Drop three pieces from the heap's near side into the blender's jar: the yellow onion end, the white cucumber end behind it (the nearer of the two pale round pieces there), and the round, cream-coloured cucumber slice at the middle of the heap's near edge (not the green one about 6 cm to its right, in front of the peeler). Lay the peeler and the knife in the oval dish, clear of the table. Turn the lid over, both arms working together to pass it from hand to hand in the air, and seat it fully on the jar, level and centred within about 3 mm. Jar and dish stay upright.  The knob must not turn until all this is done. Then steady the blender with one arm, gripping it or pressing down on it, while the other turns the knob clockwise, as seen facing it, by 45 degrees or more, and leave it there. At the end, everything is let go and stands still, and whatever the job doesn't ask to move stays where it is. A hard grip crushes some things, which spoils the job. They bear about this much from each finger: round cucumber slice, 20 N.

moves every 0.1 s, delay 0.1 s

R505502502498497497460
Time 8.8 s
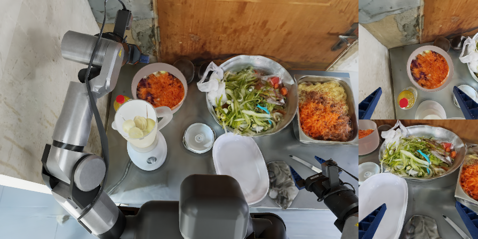C570 R616749298473558577594498534101e613725188 L461689374509582557598501482101e442653276

R511503505495495493460
R528513510489488485460
R542522513484482478474
R550536512480481478486
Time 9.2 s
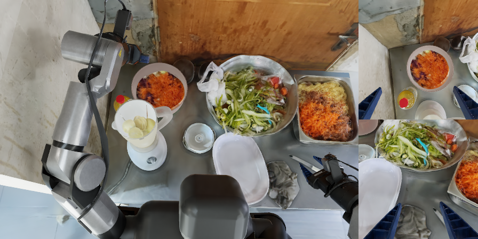C570 R627754301475574563585486550046e621718197 L461689374509582557598501482101e442653276

R552546507479481479500
R551555500480483484500e522466550
R548559496481486487500e516470550
R544561491482490489500
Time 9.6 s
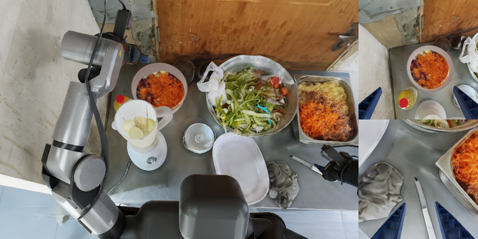C570 R648775302484592535565483574042e632705218 L461689374509582557598501482101e442653276

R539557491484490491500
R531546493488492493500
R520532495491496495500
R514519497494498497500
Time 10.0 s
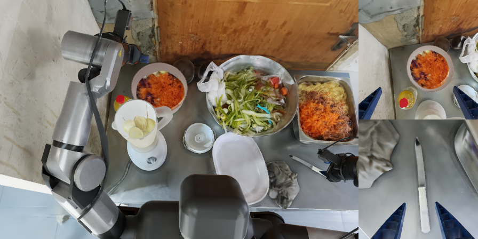C570 R659794300489598517555492583042e635701235 L461689374509582557598501482101e442653276

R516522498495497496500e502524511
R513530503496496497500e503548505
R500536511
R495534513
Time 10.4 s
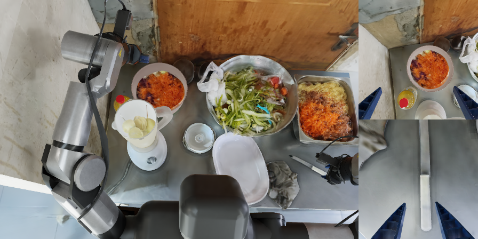C570 R664806298493599510551495586042e635709241 L461689374509582557598501482101e442653276

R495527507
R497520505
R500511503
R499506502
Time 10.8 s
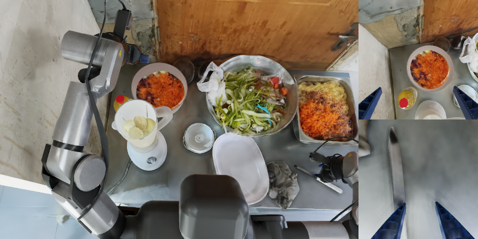C570 R663813300493599510551495586042e634717243 L461689374509582557598501482101e442653276

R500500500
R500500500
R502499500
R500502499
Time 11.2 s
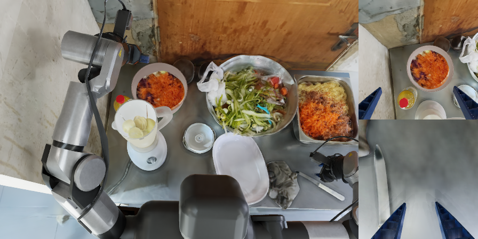C570 R663814300493599510551495586042e634717243 L461689374509582557598501482101e442653276

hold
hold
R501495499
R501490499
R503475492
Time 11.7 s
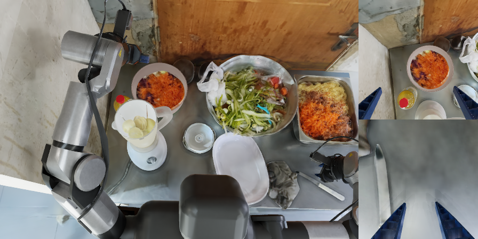C570 R664812300493599511551495586042e634714242 L461689374509582557598501482101e442653276

R505463486499501500500
R514470467497502500500
R516483451496502501500
R515505450495503500500
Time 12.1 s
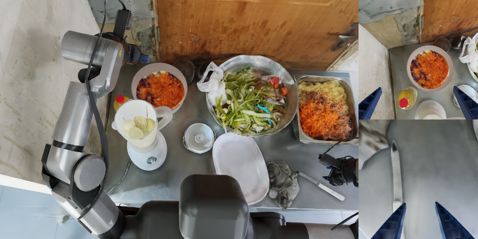C570 R667800291490599511553496585042e635705238 L461689374509582557598501482101e442653276

R511519458494502500500
R502527478497501501500e502524489
R499529496
R495523506
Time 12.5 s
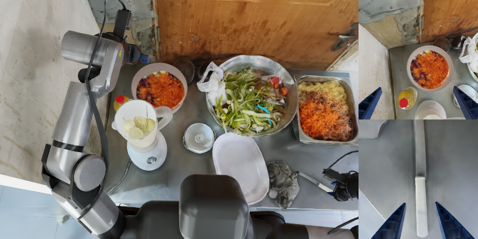C570 R670810279491599505554500584042e635706235 L461689374509582557598501482101e442653276

R496516505
R498508503
R499505502
R500502501
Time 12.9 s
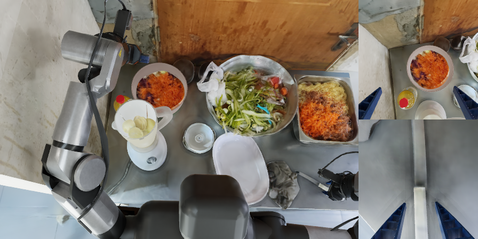C570 R669814281491599506554500584042e635711235 L461689374509582557598501482101e442653276

hold
hold
hold
R500500500500500500460
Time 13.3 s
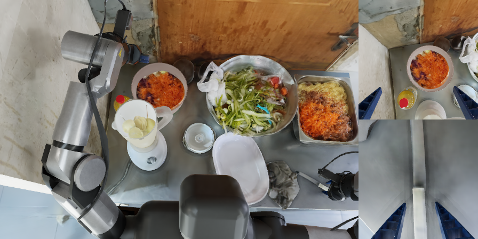C570 R669814281491599506554500584042e635712235 L461689374509582557598501482101e442653276

R500500500500500500460
R500500500500500500472
R500500500500500500484
R500500500500500500484
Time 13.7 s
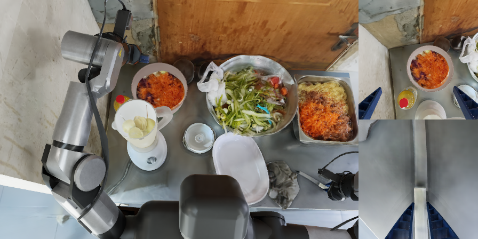C570 R669814281491599506554500584017e635710235 L461689374509582557598501482101e442653276

R500500500500500500484
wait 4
R500494500
R499488500
R491472499497505502490
R482461496494509504490
R462469493487517508490
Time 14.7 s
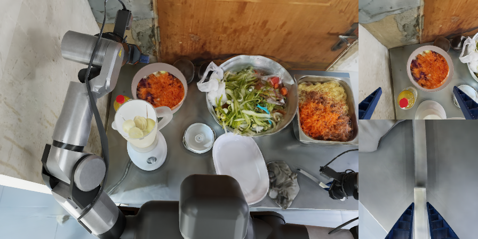C570 R664804282487599505561504579017e635703236 L461689374509582557598501482101e442653276

R444486486481524513490
R435492495486522511490e496484513
R434492508492518507490
R430486512495518502490
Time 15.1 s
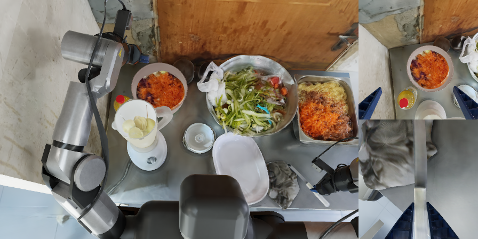C570 R640800281471596493580528553017e633692242 L461689374509582557598501482101e442653276

R431485509497512500490e507527455
R434485511499508497490e517551438
R417481530504508496490e520558442
R395481543508508494490e518551464
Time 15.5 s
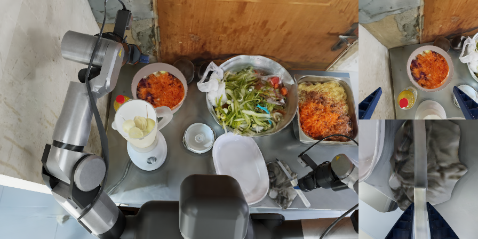C570 R623796281473596492587528539017e630683244 L461689374509582557598501482101e442653276

R384483549511507492490e513539491
R386499550512506492490e503521528
R393514548513505492490e486502568
R415531538512503494490e473491586
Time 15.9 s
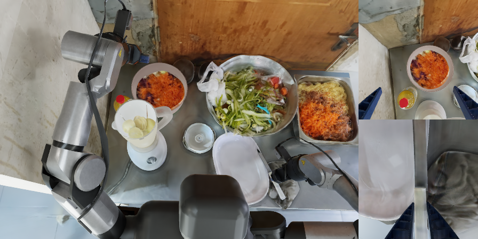C570 R597797291480598498593519531017e631689246 L461689374509582557598501482101e442653276

R435542529510501496490e461482597
R458538521507499497490e457473590
R477534513504498497490e457470579
R492522507502497497490e462468560
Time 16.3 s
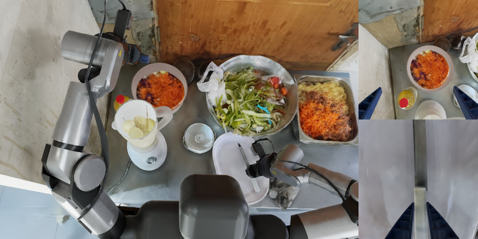C570 R581810297482598506594515530017e630696259 L461689374509582557598501482101e442653276

R501509503501498498490e470470540
R502503503e475470530
R502502501e476470529
R502501500e476470528
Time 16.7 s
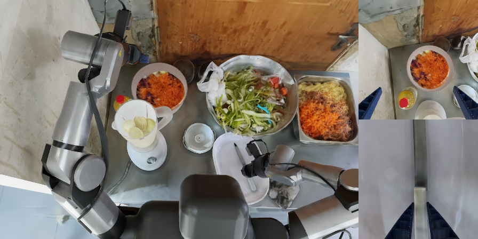C570 R580812298483598507594514532017e627696265 L461689374509582557598501482101e442653276

R502501500e476470528
R502501500e476470528
R502501500e476470528
R502501500e476470528
R502501500e476470528
R502501500500500499514
R502500500500500499514
R502495500500500500511
R501490501e506502489
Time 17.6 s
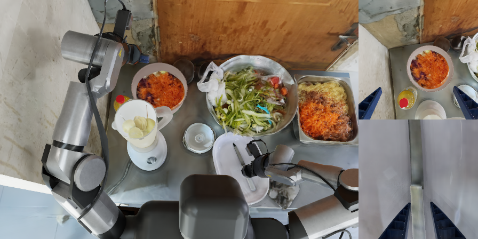C570 R581812298484598506594514532029e628695264 L461689374509582557598501482101e442653276

R499472508501503503500e509497477
R497458511501507507500
R496450529504514514500
R496448544506521520500
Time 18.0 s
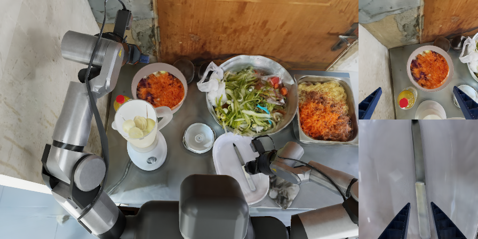C570 R579798302473596508594525522029e630693256 L461689374509582557598501482101e442653276

R499455556508526524500
R499463558507528526500
R501473554506528525500
R501479551506527524500
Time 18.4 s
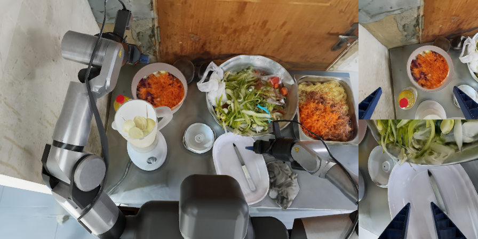C570 R577781325447578533581558491029e632691250 L461689374509582557598501482101e442653276

R502484546505526521500
R503486544504526519500
R504487541503527516500
R507488540502528513500
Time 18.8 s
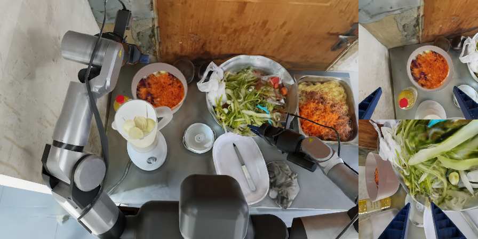C570 R579774344447559560553579469029e632693251 L461689374509582557598501482101e442653276

R509491533500529507500
R513494529497531502500
R513495521493529496500
R514495516489526491500
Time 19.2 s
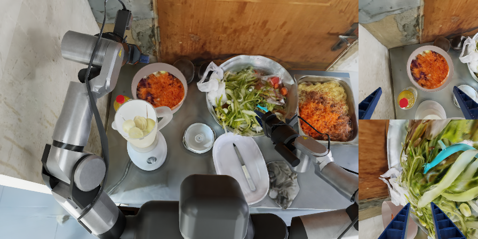C570 R587773356477562575530578445029e630693256 L461689374509582557598501482101e442653276

R512493513483525492500
R510491513479525494500
R510490514476524497500
R508490514474524499500
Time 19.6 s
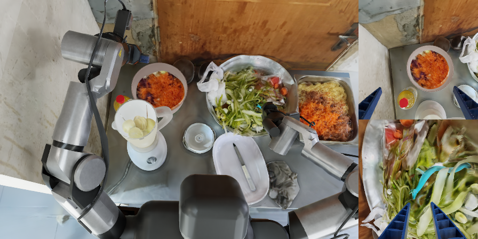C570 R594774359509585552510552415029e622690271 L461689374509582557598501482101e442653276

R505489513479518501500
R501491511486512502500e476507529
R502495506494506501500e489508514
R498499503
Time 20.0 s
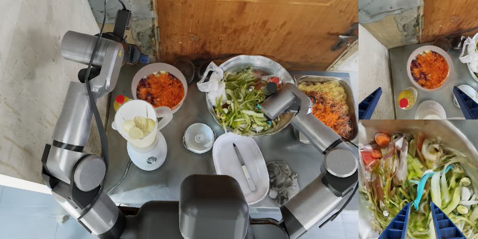C570 R596771362517594529492531405029e613690284 L461689374509582557598501482101e442653276

hold
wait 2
R501509503
R502518506
R505528507499499500500
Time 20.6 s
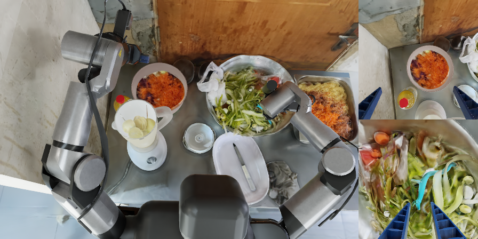C570 R596774363516594530492531405029e612692285 L461689374509582557598501482101e442653276

R506532508
R506527505499499499500
R504519503
R502510502
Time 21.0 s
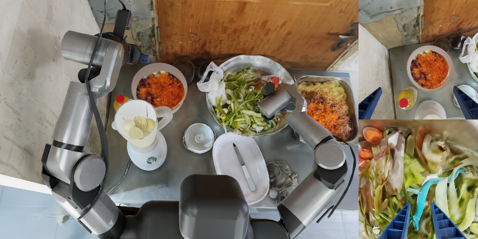C570 R597784366516594529494530405029e610697288 L461689374509582557598501482101e442653276

R501506501
R501503501
Re502505499
hold
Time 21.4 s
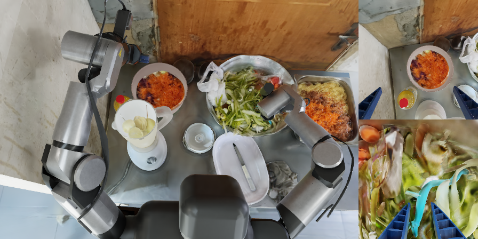C570 R598786366516594529494530405029e610698288 L461689374509582557598501482101e442653276

hold
hold
hold
R500499501501500500471
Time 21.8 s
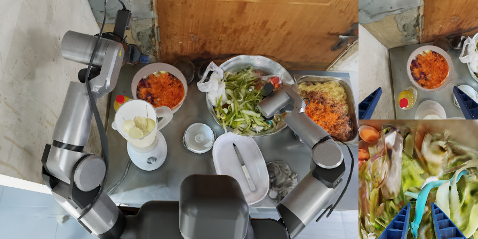C570 R598786366516594529494530405029e610699288 L461689374509582557598501482101e442653276

R500499501501500500471
R499500500500500500484
R500500500500500500489
R500500500500500500489
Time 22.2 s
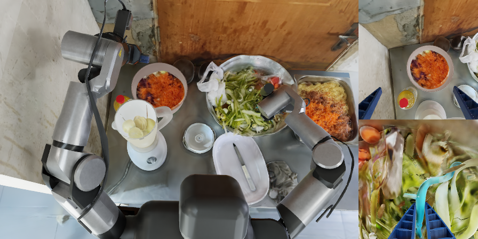C570 R598786366516594529494531405012e610699288 L461689374509582557598501482101e442653276

R500500500500500500489
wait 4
R500496500
R500492499
R495479493500498499490
R490469486500496497490
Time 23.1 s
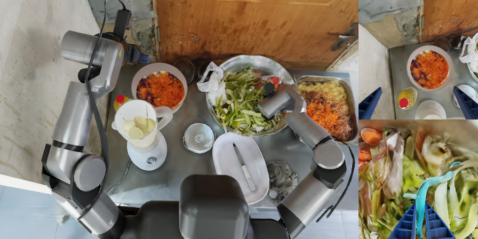C570 R598783364517594528495530405012e611697287 L461689374509582557598501482101e442653276

R479471469499491492490
R471480453498486489490
R464496442496483488490e507495492
R464505439496482487490e501503500
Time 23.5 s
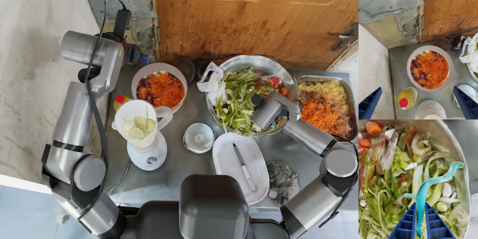C570 R588775348526592529514526405012e613692284 L461689374509582557598501482101e442653276

R461522443493481491490
R461532449490482494490
R467545460489485497490
R471554470489486500490
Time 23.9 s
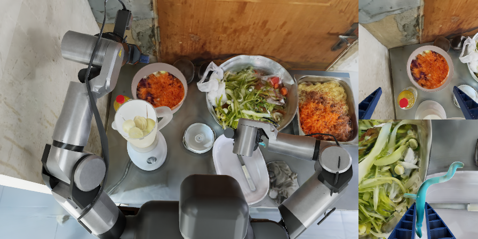C570 R573786328528593526539514409012e610697287 L461689374509582557598501482101e442653276

R483552480491492501490e490535513
R491544488494496500490e493534508
R496532493497499500490
R497523495
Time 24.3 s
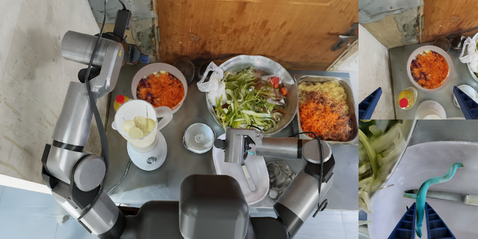C570 R567804323525595520546507412012e606707292 L461689374509582557598501482101e442653276

R500514498
R500508498
R501504499
R501502500
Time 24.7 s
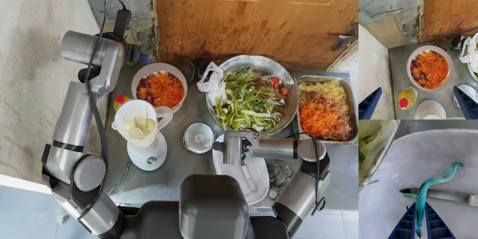C570 R567807322525595520546506412012e605710293 L461689374509582557598501482101e442653276

hold
hold
hold
hold
R500500499500499500520
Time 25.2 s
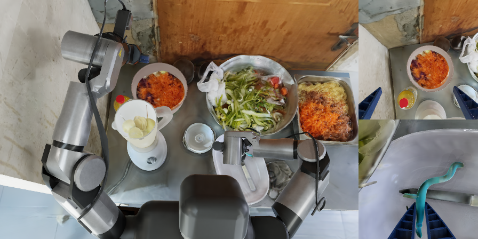C570 R567807322525595520546506411012e605710293 L461689374509582557598501482101e442653276

R500499500500499500520
R500494500500500500516
R500488500
R501467505500498500500
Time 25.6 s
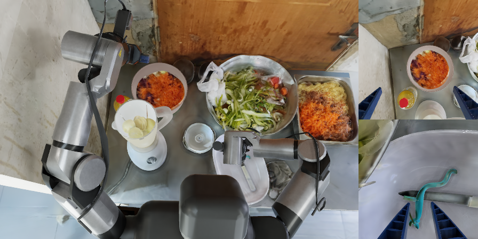C570 R568806322525595519546506411030e606707292 L461689374509582557598501482101e442653276

R503450508500496499500
R513441524502490498500
R522442534501483496500e516476483
R531453544501483495500e514485485
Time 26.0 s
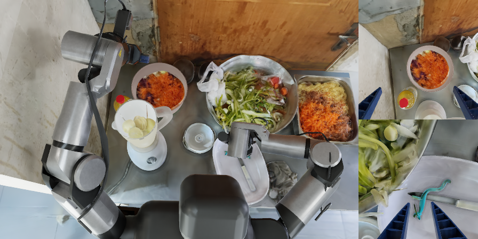C570 R573785329526594521560502420030e610699289 L461689374509582557598501482101e442653276

R532466546500484496500
R524479533499492498500
R514487520
R505494509
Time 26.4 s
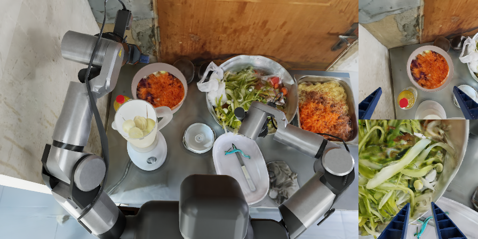C570 R583776342526594524571498429030e613695285 L461689374509582557598501482101e442653276

R501497504
R499499501
R499499501
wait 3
R501508503
R504517505
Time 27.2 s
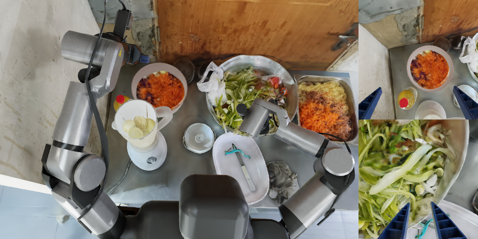C570 R583776344526593525571499430030e612696286 L461689374509582557598501482101e442653276

R508527504
R509532505
R508527503
R507520501
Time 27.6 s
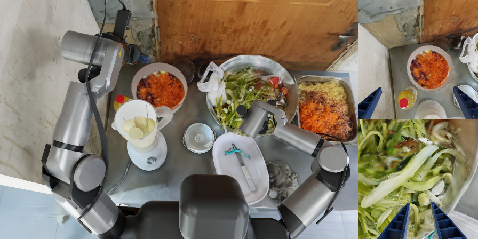C570 R585786346526593525571499430030e612699287 L461689374509582557598501482101e442653276

R504511501
R503507500
R502504499
R502503498
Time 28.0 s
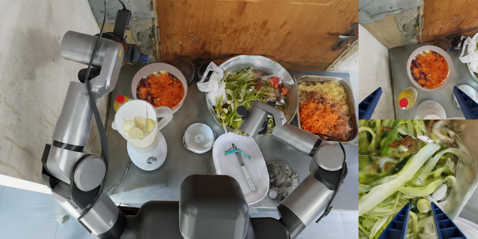C570 R586789347526593525571499429030e612701287 L461689374509582557598501482101e442653276

R501502499
R501502499
R502502499
R502502499
R501501499
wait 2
R501501499500500499495
R501500499500500499495
R500500499499500500490
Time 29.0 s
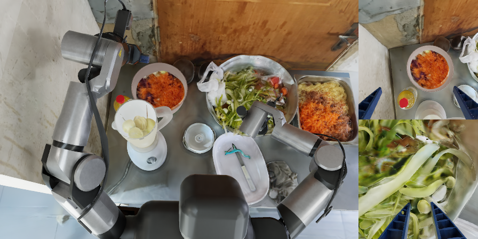C570 R587789347527593524571498429027e611701287 L461689374509582557598501482101e442653276

R499500500500500500490
R499500500500500500490
R499500499500500500490
R499500499500500500492
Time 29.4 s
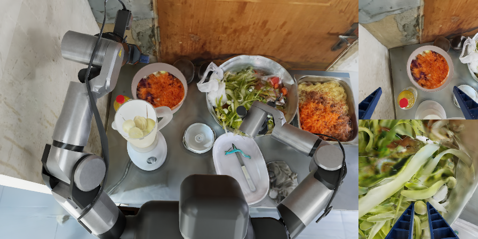C570 R586789346527593524571498429017e611701287 L461689374509582557598501482101e442653276

R499500500500500500495
R500500500500500500495
R500500500500500500505
hold
